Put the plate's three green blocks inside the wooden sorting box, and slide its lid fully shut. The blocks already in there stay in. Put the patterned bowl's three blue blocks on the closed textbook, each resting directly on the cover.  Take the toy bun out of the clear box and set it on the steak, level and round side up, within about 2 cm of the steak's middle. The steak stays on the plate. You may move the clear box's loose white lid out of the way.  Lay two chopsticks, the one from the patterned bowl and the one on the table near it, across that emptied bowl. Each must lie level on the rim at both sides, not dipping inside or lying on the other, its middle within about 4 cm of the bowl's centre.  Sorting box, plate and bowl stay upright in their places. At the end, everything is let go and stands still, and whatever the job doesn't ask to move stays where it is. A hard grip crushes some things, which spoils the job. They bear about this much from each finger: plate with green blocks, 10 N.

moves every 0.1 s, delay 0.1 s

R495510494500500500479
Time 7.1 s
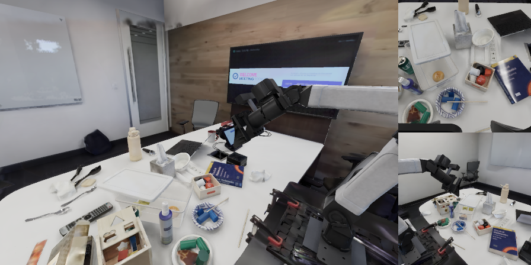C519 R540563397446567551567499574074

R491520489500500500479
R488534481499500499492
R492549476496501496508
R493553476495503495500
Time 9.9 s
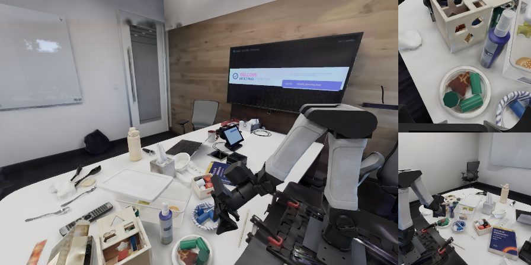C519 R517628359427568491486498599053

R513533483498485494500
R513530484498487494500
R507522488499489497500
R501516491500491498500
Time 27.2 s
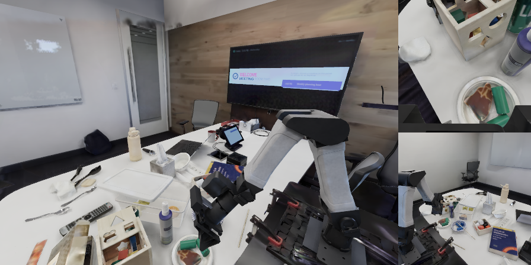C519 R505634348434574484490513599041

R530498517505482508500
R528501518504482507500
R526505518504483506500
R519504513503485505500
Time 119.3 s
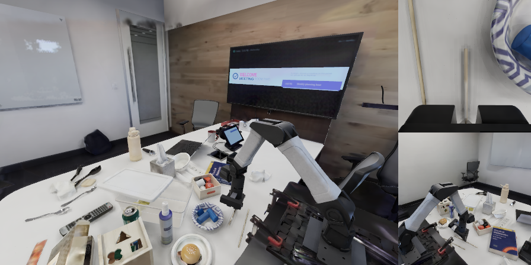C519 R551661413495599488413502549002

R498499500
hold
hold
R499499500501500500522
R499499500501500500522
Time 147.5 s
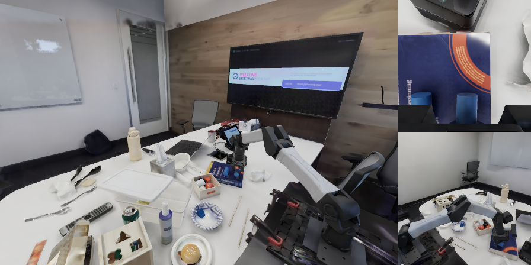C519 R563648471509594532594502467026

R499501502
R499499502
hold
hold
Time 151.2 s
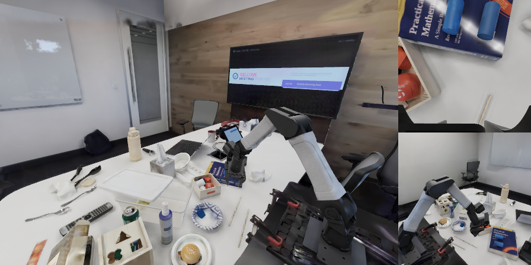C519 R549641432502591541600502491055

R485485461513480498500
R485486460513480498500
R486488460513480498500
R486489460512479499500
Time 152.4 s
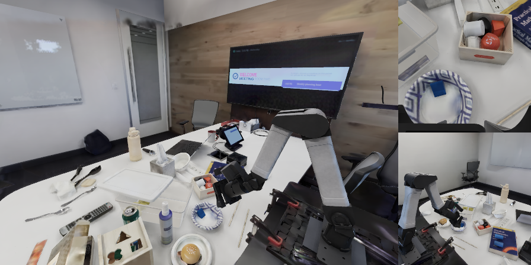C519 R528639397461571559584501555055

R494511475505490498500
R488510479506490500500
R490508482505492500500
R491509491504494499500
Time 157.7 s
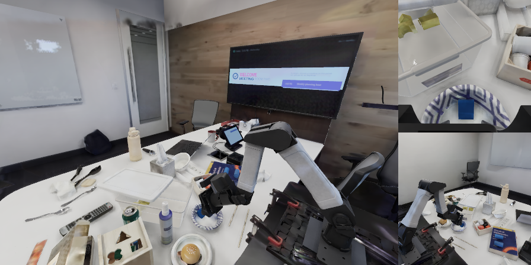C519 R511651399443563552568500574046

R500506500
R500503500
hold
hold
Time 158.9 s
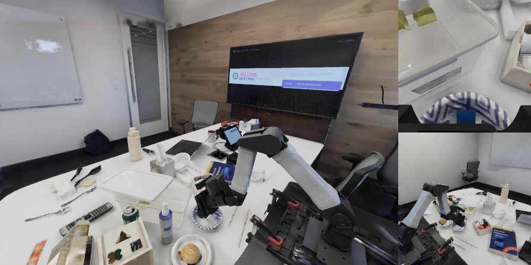C519 R507656403444564552568500574046

R497507504
R496507504
R497506503
R499504501
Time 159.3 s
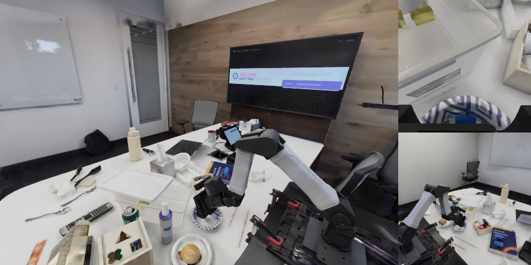C519 R505659404444564552568500574046

R500501501
hold
hold
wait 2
R500500500500500500460
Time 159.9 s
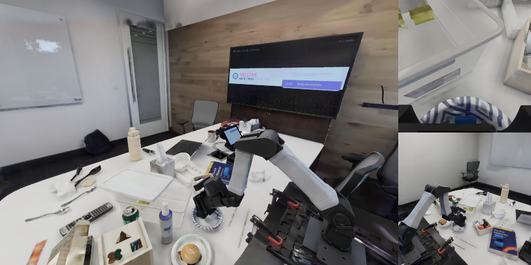C519 R505659404444564552568500574046

R500500500500500500460
R500500500500500500470
R500500500500500500475
R500500500500500500475
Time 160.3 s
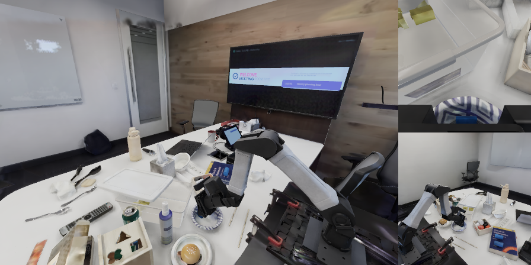C519 R505659404443564552567500574025

R500500500500501500475
R496488502502500502490
R492475505503500504490
R492471504502500503490
R493466504502500503490
R494464500502501503490
R498466494502501502490
R507468496501504501490
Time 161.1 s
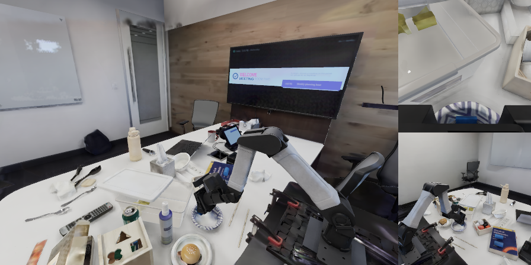C519 R504654405443564552567500574025

R515470501500507500490
R510462515501510502490
R503453527503512506490
R506452538505515507490
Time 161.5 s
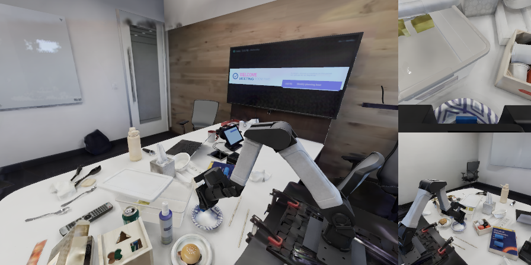C519 R507648405447567553570499571025

R509454543505516506490
R512458543504517505490
R513461543504517505490
R514462543504518506490
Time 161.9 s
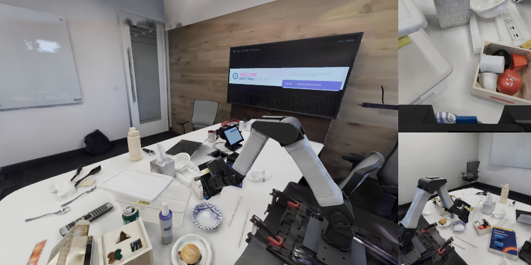C519 R513641417455566560580499560025

R514462543505519506490
R516471542504519504490
R518480540503520502490
R518481542503520502490
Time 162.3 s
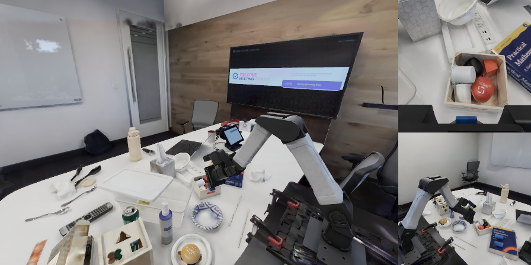C519 R519637428467566567589498546025

R518483542503520502490
R518487543502520502490
R519493541502521502490
R518497541502521501490
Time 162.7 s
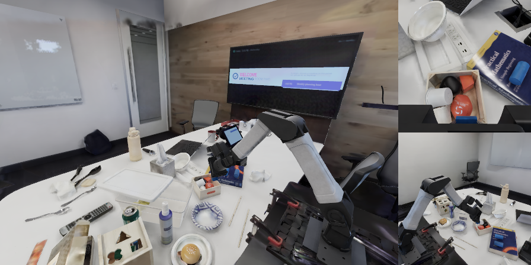C519 R524632442479565573596498529025

R517498541502520501490
R514500542502520501490
R513500543502520502490
R511503543503520502490
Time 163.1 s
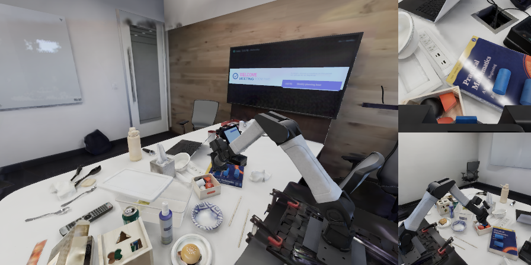C519 R529633455494565575599497511025

R511505542503519502490
R510509541503518501490
R510511541503518501490
R507514538503516501490
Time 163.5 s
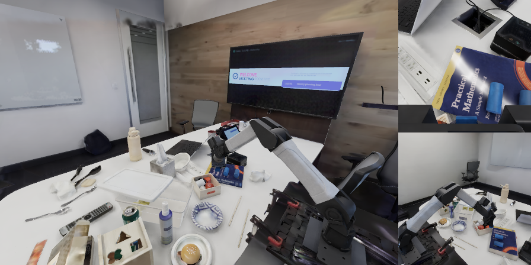C519 R532636469507565575600497494025

R506514532503514501490
R504512525503512501490
R502511517503510501490
R500510513503508502490
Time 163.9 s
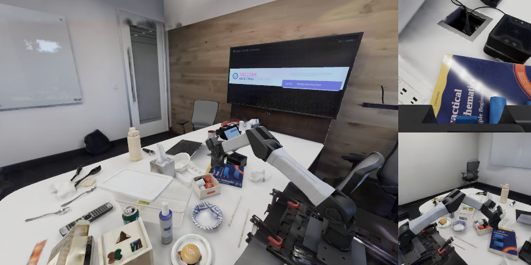C519 R533642479516565574598496482025

R500509509503507501490
R501509507502507501490
R502506505502506500490
R501506505502505500490
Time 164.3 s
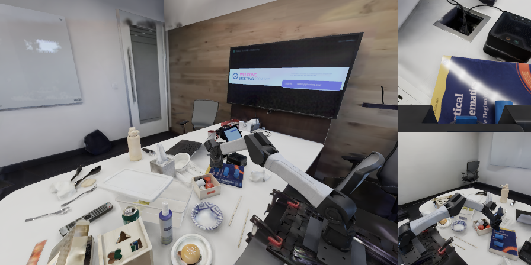C519 R533646482519565574597497478025

R501506505502504500490
R501507505502504500490
R501508503502504500490
R502506502502504500490
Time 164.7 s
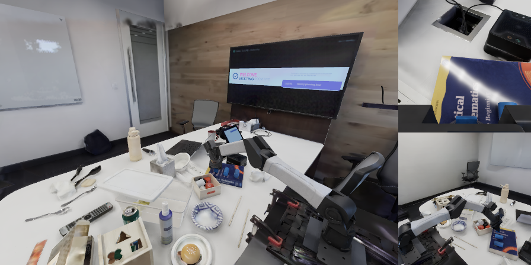C519 R532648483520564574597497476025

R502503501501503500490
R501500501502503500490
R501499502502503500490
R502500501502503500490
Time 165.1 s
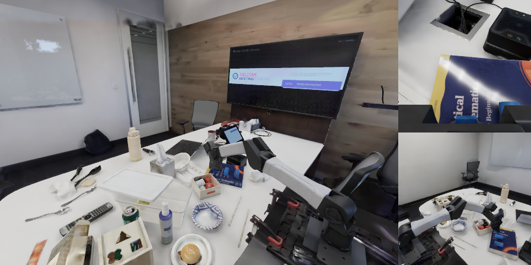C519 R533649483521564574597497476025

R501500501501503500490
hold
hold
hold
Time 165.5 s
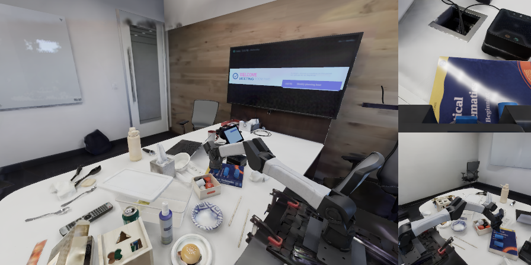C519 R533649484522563574596497473025

hold
hold
hold
R499500500500499500530
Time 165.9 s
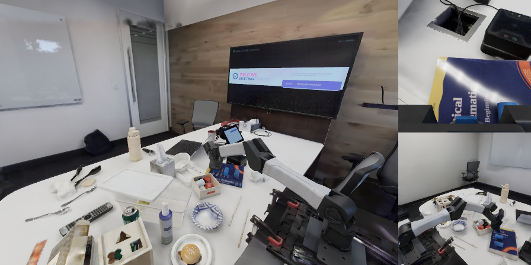C519 R533649484523563574596497473025

R500500500500499500530
R500501499500499500527
R500501499500499500506
R500501498
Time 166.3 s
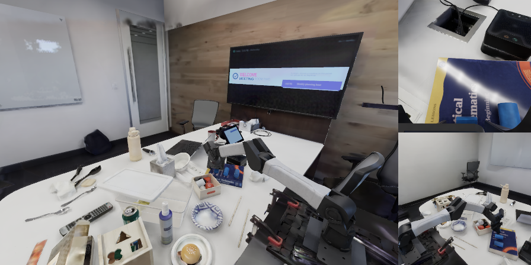C519 R533648484523563575596498472055

R501502497
hold
R500497500
R497478504502500502500
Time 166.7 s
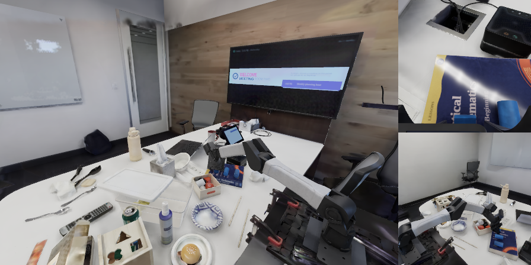C519 R534650483523563574596497473055

R494459508504500503500
R493450508504500504500
R493442509504500504500
R498445500500500504500
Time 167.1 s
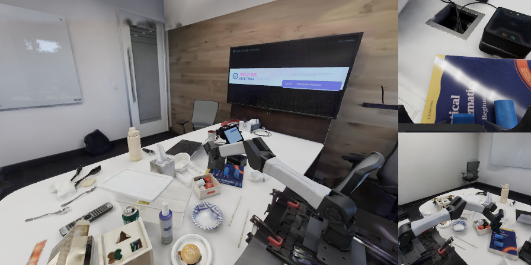C519 R534647483524564573596496473055

R503454490496501503500
R509461479494502504500
R512467473495503505500
R515473468494504507500
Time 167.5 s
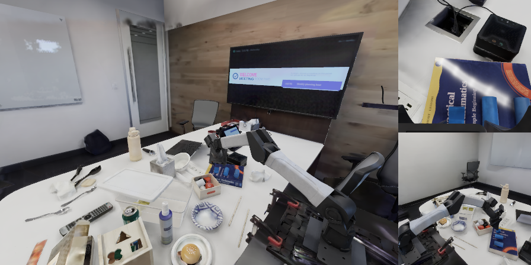C519 R536637477525569568596493473055

R514474469494504508500
R513476469494505509500
R513477470494505509500
R514480468493506509500
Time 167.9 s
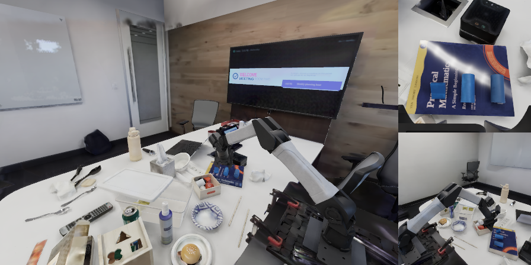C519 R543634464525576560595492471054

R515482466492506509500
R515485465492506509500
R514486465491506509500
R512487465491506509500
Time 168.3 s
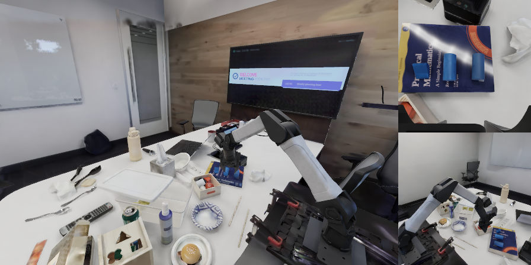C519 R549632451524583550594492467054

R511488465491506510500
R510489464491506510500
R510491463490506510500
R509493463490506509500
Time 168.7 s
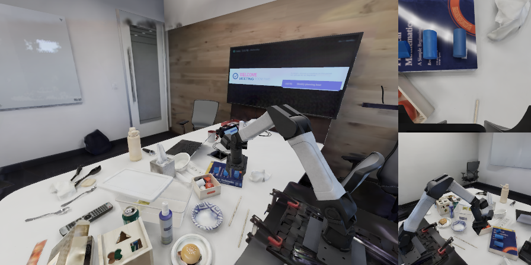C519 R555632438521590539593493464054

R508495462490506509500
R507498462491506509500
R506499462491506509500
R504502463491506509500
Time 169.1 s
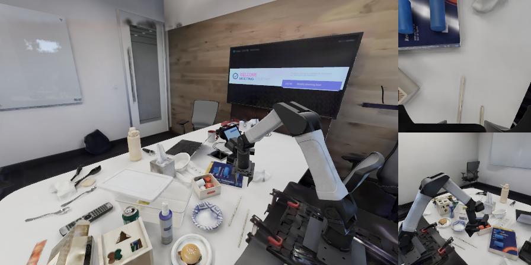C519 R559633423518595526592493461054

R501504466492507509500
R495511470493506508500
R491516474493505507500
R489516480494504506500
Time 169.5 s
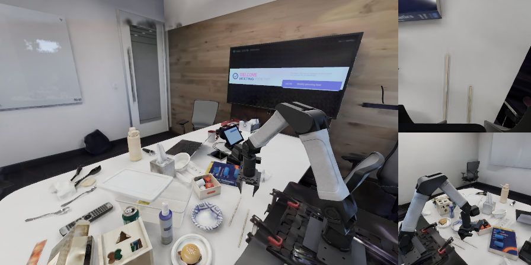C519 R562638411514598515590493458054

R485517491495504506500
R482519498496503505500
R480519501496503505500
R479514506498502505500
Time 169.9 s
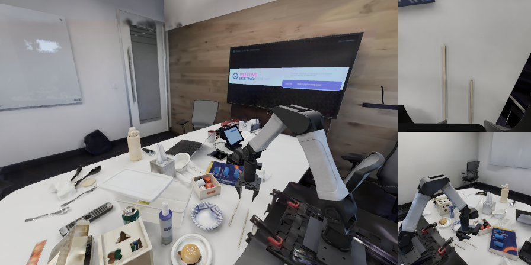C519 R560643407511599509589494455054

R480506511500502505500
R481504513501502504500
R483505511501502503500
R484507510500501503500
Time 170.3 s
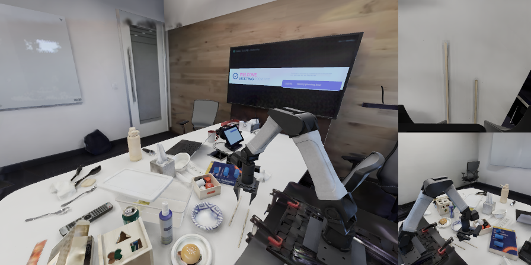C519 R558646408509599507588495453054

R484507509
R483507510500501503500
R483507511500502503500
R485505509500502503500
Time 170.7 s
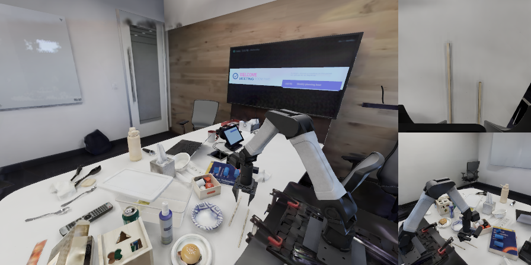C519 R557649409509599506588495453054

R487502507
R488501506
R489500507
R489500507
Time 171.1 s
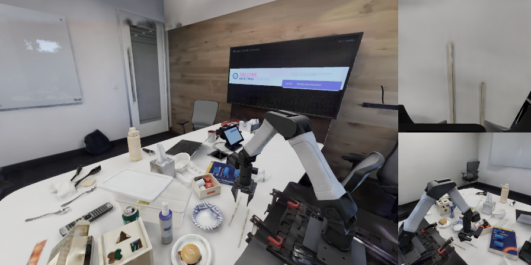C519 R556649409508600505588496452054

R489501507
R492501504
R495501501
hold
